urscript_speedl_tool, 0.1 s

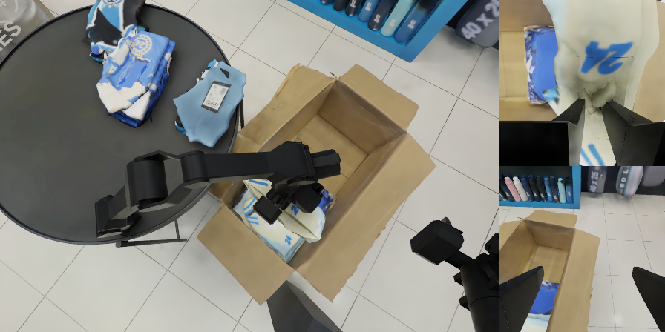R 368 467 0, 42 65 63, 85 -3 -53, 86. L 92 720 108, 7 99 -15, -66 -6 -75, 12. Camera 753, 0 97 26, 100 0 0

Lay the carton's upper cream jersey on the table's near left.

speedl(in_tool([0.000, 0.000, 0.000, 0.00, 0.00, 0.00]), a=5) # right
rq_move(0) # right
speedl(in_tool([-0.088, -0.075, -0.208, 0.27, 0.05, -0.46]), a=5) # left
rq_move(255) # left
